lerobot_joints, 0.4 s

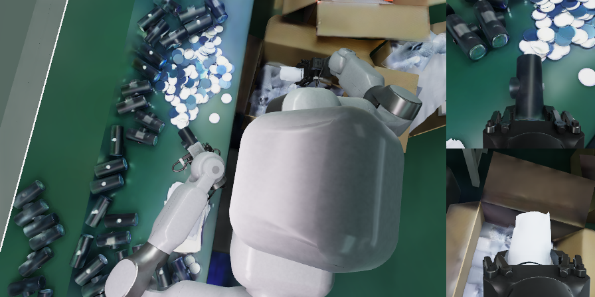R joints 57 -76 -105 71 -2 11 -37, -108 -605 -157, 38 -14 -92, 14 -97 20, 71. L joints -3 -83 80 -110 -117 20 -71, 254 -165 48, 29 -31 -91, -72 -70 1, 47. Camera 126 -11 1183, 3 -15 -99, -99 -17 0
{"right_j1.pos": 56.7, "right_j2.pos": -76.1, "right_j3.pos": -105.2, "right_j4.pos": 71.4, "right_j5.pos": -2.0, "right_j6.pos": 10.8, "right_j7.pos": -36.6, "right_grip.pos": 79, "left_j1.pos": -3.1, "left_j2.pos": -83.0, "left_j3.pos": 80.3, "left_j4.pos": -109.6, "left_j5.pos": -117.4, "left_j6.pos": 19.7, "left_j7.pos": -70.7, "left_grip.pos": 52}

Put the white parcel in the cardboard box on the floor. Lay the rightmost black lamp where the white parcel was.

{"right_j1.pos": 71.9, "right_j2.pos": -73.9, "right_j3.pos": -111.9, "right_j4.pos": 47.3, "right_j5.pos": -6.2, "right_j6.pos": 14.7, "right_j7.pos": -22.4, "right_grip.pos": 34, "left_j1.pos": -0.3, "left_j2.pos": -82.9, "left_j3.pos": 80.8, "left_j4.pos": -107.3, "left_j5.pos": -114.4, "left_j6.pos": 20.4, "left_j7.pos": -69.4, "left_grip.pos": 1}
